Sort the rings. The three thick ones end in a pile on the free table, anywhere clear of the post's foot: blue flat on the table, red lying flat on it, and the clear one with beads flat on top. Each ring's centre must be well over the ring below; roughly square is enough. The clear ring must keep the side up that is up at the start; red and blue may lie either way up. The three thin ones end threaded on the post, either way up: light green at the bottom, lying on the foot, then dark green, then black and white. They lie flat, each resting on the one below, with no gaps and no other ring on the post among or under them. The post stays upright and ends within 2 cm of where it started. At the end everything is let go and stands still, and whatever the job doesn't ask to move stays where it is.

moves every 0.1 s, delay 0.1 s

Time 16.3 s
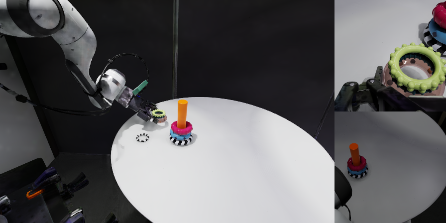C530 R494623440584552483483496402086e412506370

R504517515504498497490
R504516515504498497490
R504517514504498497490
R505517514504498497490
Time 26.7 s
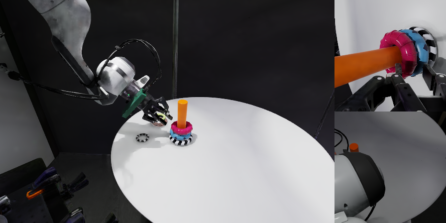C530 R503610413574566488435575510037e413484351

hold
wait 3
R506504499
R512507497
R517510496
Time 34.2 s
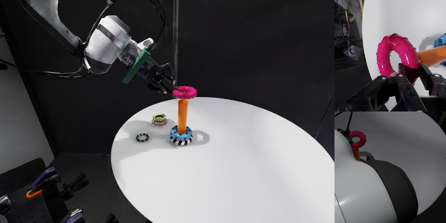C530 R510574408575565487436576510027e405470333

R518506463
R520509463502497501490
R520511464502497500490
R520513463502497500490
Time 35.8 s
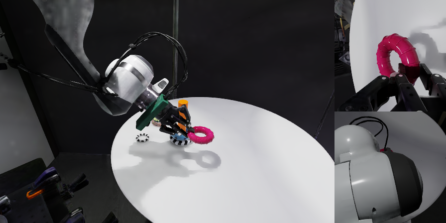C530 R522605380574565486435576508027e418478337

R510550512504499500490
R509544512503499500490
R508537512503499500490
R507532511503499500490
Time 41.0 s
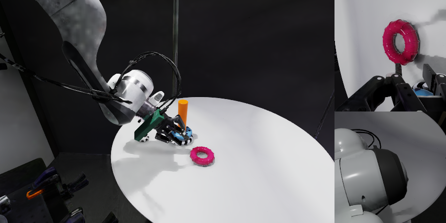C530 R516617389574567491434574511037e421483344

R464480524498502501500
R466483526498502501500
R472490532498502501500
R478496534498502501500
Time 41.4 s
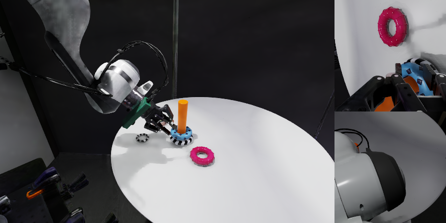C530 R505610397573568491433573511037e415479342

R483501534497502501500
R491503526497502501500
R499509523498502501500
R504515521
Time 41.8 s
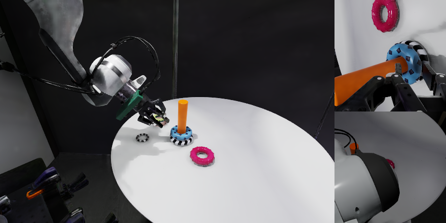C530 R499608406572569491432572511037e412478344

R507519519498502501500
R507520519497502501500
R506517515497502500500
R507516512498502500500
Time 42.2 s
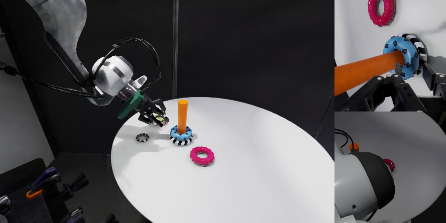C530 R499611410571570491431571511037e413480346

R508515509
R509515507
R510516506
R511516505
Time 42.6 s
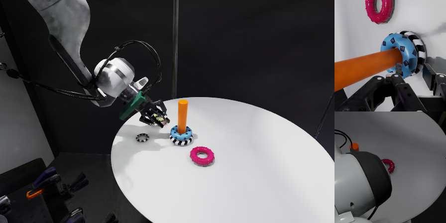C530 R499613411571570491431571510037e414482348

R510515505
R510513504
R509511504
R508509504
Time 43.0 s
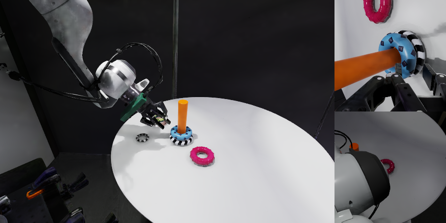C530 R500615412571570491431571510037e415484349

R507508503
R507508503
R506508502
R504506502
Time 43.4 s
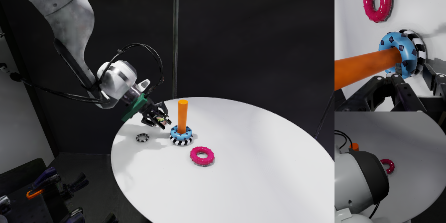C530 R501616412571570490431572510037e416485350

R502504501
hold
hold
R499497500
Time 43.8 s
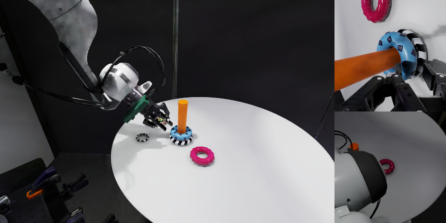C530 R502618413571570489431572511037e417486352

R498497500
R498498499
R498498499
R498498499
R498498499
R498498499
R498498499
R498498499
R498498499
R498498499
R498498499
R499499498
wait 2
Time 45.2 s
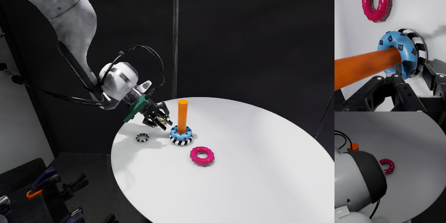C530 R502617413571570489431572511037e416486351

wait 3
R506503499
R512507497
R517510496
R519513497
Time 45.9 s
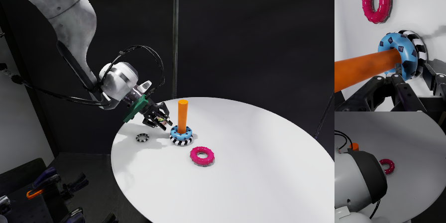C530 R503617412571570488431572511037e416486351

R519516499
R516518503
R513519507
R511520509
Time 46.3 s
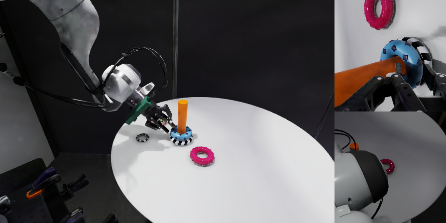C530 R505618409571569486432572511037e418487351

R509520509
R507520509502498500500
R507517509502498500500
R507514510503498500500
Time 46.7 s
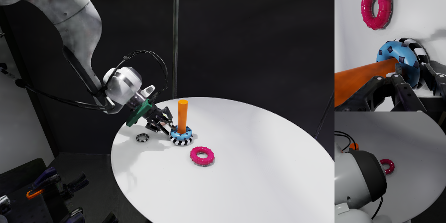C530 R506621409571569486431572510037e419489353

R507512510503498500500
R507510510503499500500
R507510510503499500500
R506510509503499500500
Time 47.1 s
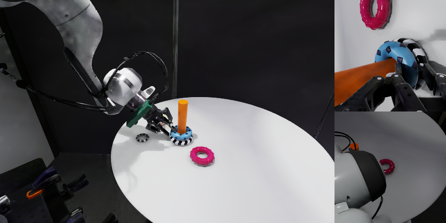C530 R506622409571569486431572509037e419489353

R506510508503499500500
R505508505
R504505502
R501502500
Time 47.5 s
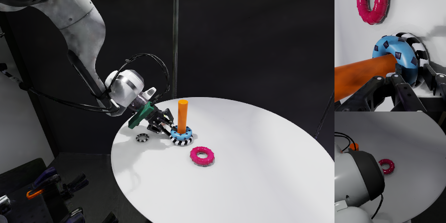C530 R507624411571569488432572510037e420491354

R499502499
R498502498
R498502498
R498502498
R498502498
R498502498
R498501498
R499501498500500500463
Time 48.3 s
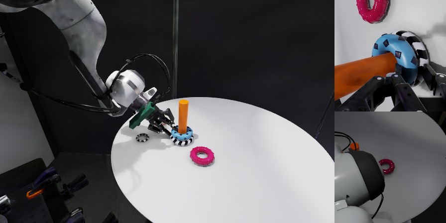C530 R508624412571569489432572511037e420492355

R499500498500500500463
R498497498500500501467
R496495499500500501472
R496495499500500501472
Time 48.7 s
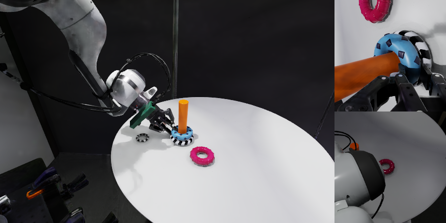C530 R508623412572569489432572511028e420491354

R496495499500500501472
R496495499
R496495499
R496495499
R496495499
R496495499
R496495499
R496487499
R496479499
R496464499
R496450498
R495437497
R493431496
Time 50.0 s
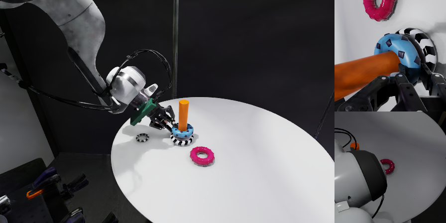C530 R509618413571569490432572512028e419489352

R492429494
R490430492
R490431490497501501490
R489433489496501500490
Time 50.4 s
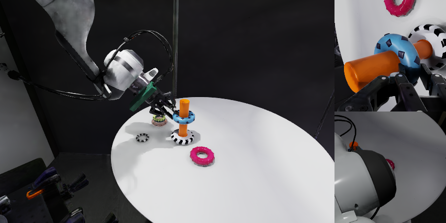C530 R510602414571570492431572513028e415481346

R489433489496501500490
R489434489496501500490
R486440486496501501490
R484445482496501501490
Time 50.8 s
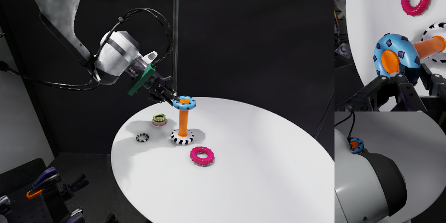C530 R510586414572569491432572513028e410475339

R476460471496500501490
R470472460496500501490
R463484451496501502490
R461489447497501501490
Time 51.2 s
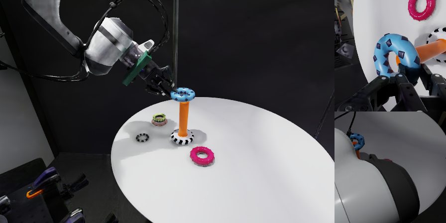C530 R507577409571569491432572512028e405470332

R460490447
R461491448
R462493448
R462494449
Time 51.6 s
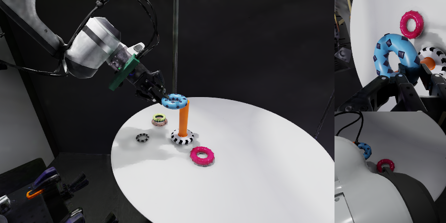C530 R498578396570570489431571511028e399466324

R471493462
R474501466
R477510468
R480514471
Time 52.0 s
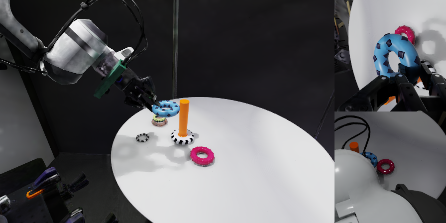C530 R491581386571570488431571511028e394464317

R484524477
R489529484
R494534489
R498541494
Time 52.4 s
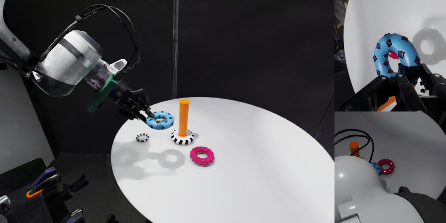C530 R486589380571570489431572511028e394464317

R502545498
R504546501
R507546504
R509546506
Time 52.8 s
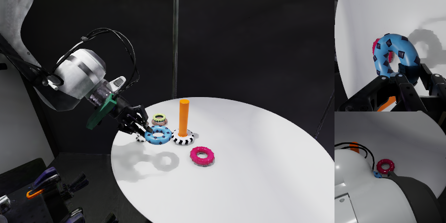C530 R484603378570570489431571511028e401467324

R510543507
R510539507
R509533508
R509525508
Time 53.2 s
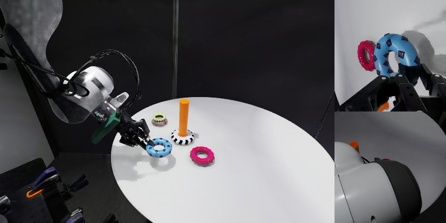C530 R485617378570571489430571511028e409472334

R509518508
R508513508
R507507507
R507504507
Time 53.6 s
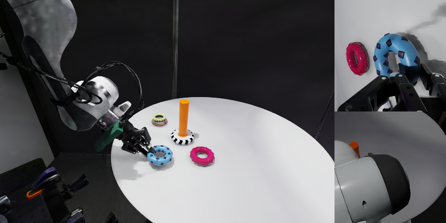C530 R485625378569571488430570511028e413477340

R507502507500499497490
R506502507500499497490
R506501506500499497490
R506499506500499497490
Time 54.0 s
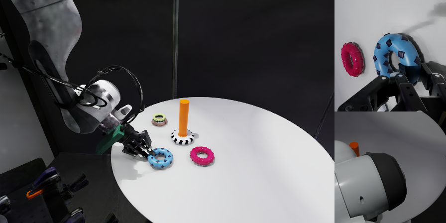C530 R485629378569571489429570511028e415479342

R505497505
R506496505499500497514
R507494504499500497509
R507494504499500497509
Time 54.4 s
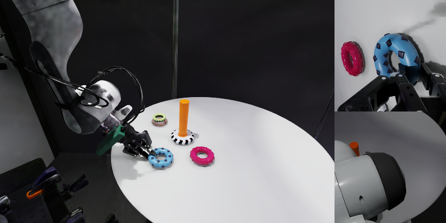C530 R486628379570571489430571511031e415479342

R505496504
R504496504
R504496504
R504496504
R504496504
R504496504
R504496504
R499488505
R495479506
R491464506500500501500
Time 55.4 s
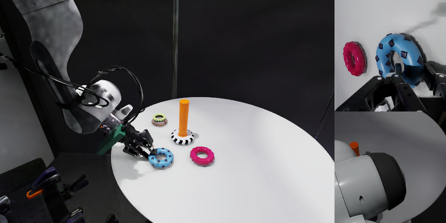C530 R487628379570570489430571511037e415478341

R488449506500500504500
R494441503500499507500
R500438500501499508500
R509449495501499508500
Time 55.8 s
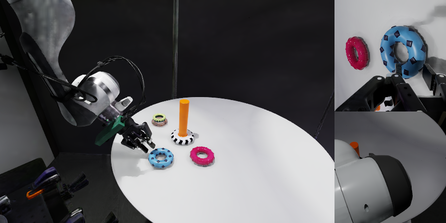C530 R485620382566574489427567513037e412475337

R514463492500499508500
R521477491500499510500
R527487494500499513500
R537493498501499515505
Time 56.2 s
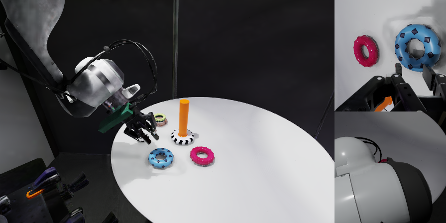C530 R489612381558581491420559514037e409471330

R546497501501498515505
R551503503502498515500
R538505504501498510500
R537508507501497510500
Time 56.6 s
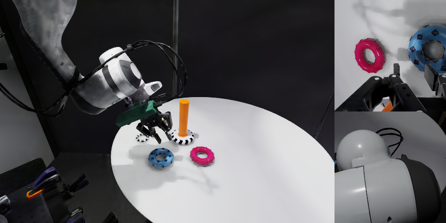C530 R501611380545589493413546516042e415473328

R537510509501497511500
R541509510501497513500
R536506508501497511500
R533508506500498511500
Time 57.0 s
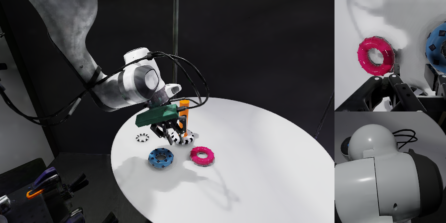C530 R512614380536593495408536517042e423477329

R526510506499498510500
R522509507499498510500
R519508507499497510500
R515506507500497509500
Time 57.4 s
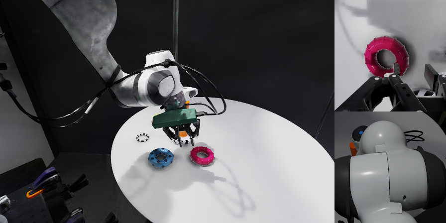C530 R521617380528596496406528517042e431482328

R509503507500498507500
R505503506499498506500
R501503506499498506500
R499504506499497506500
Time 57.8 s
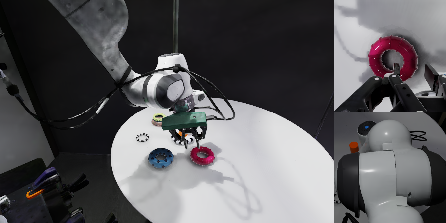C530 R525620381524597497405524517042e436486328

R499504506500497506500
R499504505500498507500
R499503505499498506500
R498500505499498505500
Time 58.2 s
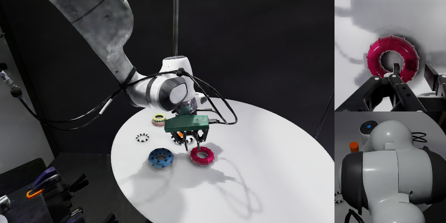C530 R526622381521598498404521517042e438488328

R497498506499497504500
R495496506499497504500
R495495505499498504500
R495494505499498504500
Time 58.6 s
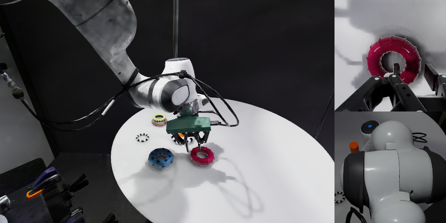C530 R526624381520598497404520517042e439489328

R495494505499498504500
R496494505500498503500
R497496503
R497497500
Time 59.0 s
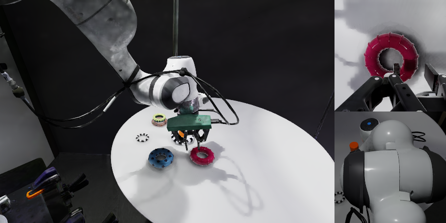C530 R526623382517598497403518516042e439489328

R498499498
R498499498
R498499498
R498499499
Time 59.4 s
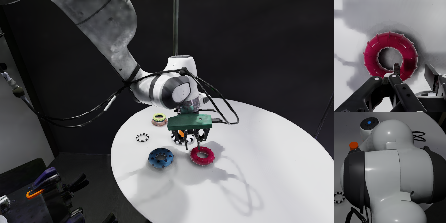C530 R525622382517599497403517515042e439489328

R498499499
R498499499
R498499499
R498499499
R498498499
R499498499
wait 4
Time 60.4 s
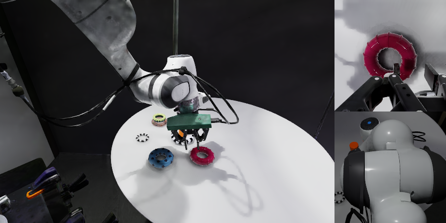C530 R525622382517599497403517515042e438489327

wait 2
R502506500
R503512500
R504518500
R506523500
R508526501
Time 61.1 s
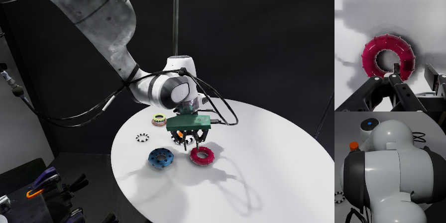C530 R524623381516599497403516515042e439489327

R510527502
R511522504
R512516505
R511512505
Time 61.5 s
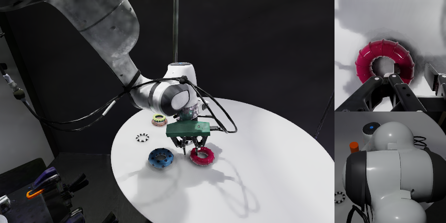C530 R524628380515599497402515516042e441491328

R510511505
R510511505
R509509504
R507506504499499498460
